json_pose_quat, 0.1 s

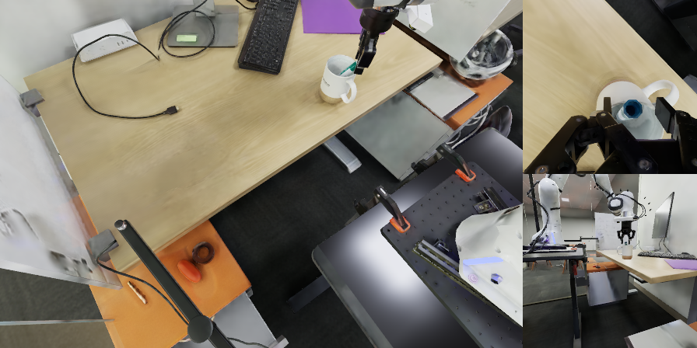R 514 -121 130, -2 0 -100, -69 72 1, 53. Camera 163 445 676, 37 -26 -89, -56 -83 1
{"arm": {"position": [0.514, -0.121, 0.130], "rotation": [0.008, 0.372, -0.928, -0.004], "gripper": 0.053}}

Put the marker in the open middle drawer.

{"arm": {"position": [0.516, -0.123, 0.125], "rotation": [0.004, 0.373, -0.928, 0.000], "gripper": 0.052}}
